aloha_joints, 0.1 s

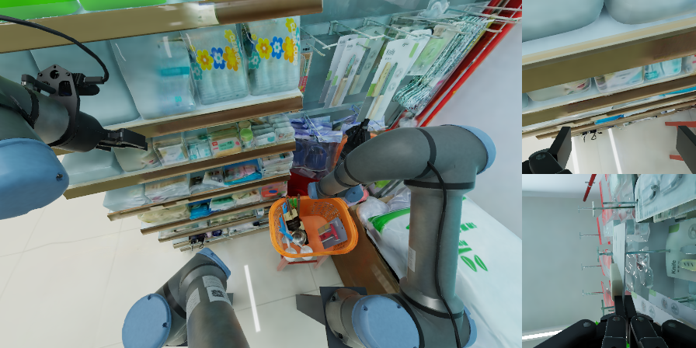R joints -85 -139 -114 -33 -83 282, 618 -395 1159, 29 -10 95, 92 29 -25, 3. L joints -44 -54 -110 -84 71 40, 373 349 1285, 48 2 -87, 3 -100 -1, 88. Camera 69 0 1617, 55 2 -83, 1 -100 -2
[-0.769, -0.934, -1.929, -1.466, 1.235, 0.697, 1.00, -1.492, -2.428, -1.989, -0.582, -1.453, 4.921, 0.03]

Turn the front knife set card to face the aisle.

[-0.769, -0.934, -1.929, -1.466, 1.235, 0.697, 1.00, -1.511, -2.430, -1.985, -0.597, -1.477, 4.933, 0.00]
